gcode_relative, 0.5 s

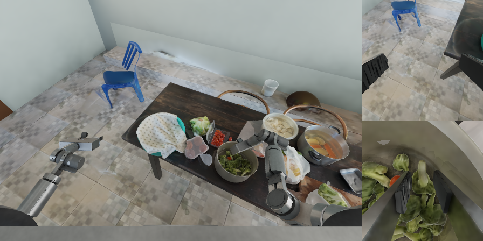R 606 -357 69, 26 11 -96, 38 -93 -1, 29. L 636 527 164, 74 -1 -67, -3 -100 -1, 96. Base. Camera 65 -1 1028, 63 0 -77, 0 -100 0

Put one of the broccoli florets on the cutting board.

T1 G91 G1 X4.5 Y0.9 Z-20.1 A-0.4 B0.4 C-0.1 S23.4
